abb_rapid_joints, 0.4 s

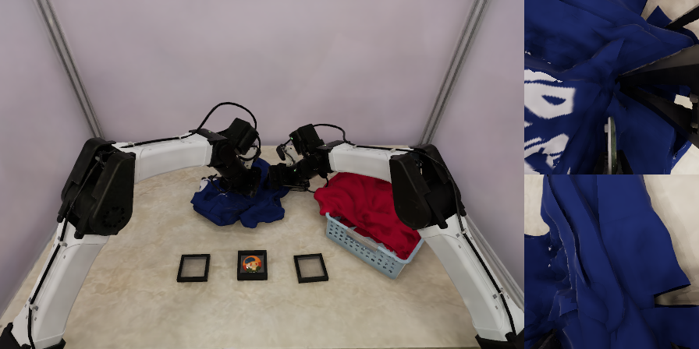R joints 30 147 120 -26 -16 20, 513 -30 29, 36 55 -75, 36 -83 -43, 72. L joints -37 136 115 -41 3 -19, 452 43 66, 36 -33 -87, -38 -91 18, 4. Camera -174 15 648, 77 0 -64, 0 -100 0
T_ROB_R: MoveAbsJ [30.4,146.6,120.5,-25.9,-16.3,20.4], vmax, fine, tool0;
T_ROB_R: g_MoveTo 71.9;
T_ROB_L: MoveAbsJ [-37.4,135.9,115.2,-40.8,2.7,-18.5], vmax, fine, tool0;
T_ROB_L: g_MoveTo 3.8;

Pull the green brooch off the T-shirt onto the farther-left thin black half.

T_ROB_R: MoveAbsJ [30.4,146.2,120.2,-25.9,-16.4,20.3], vmax, fine, tool0;
T_ROB_R: g_MoveTo 72.2;
T_ROB_L: MoveAbsJ [-37.4,136.0,115.3,-41.6,2.7,-18.5], vmax, fine, tool0;
T_ROB_L: g_MoveTo 0.0;
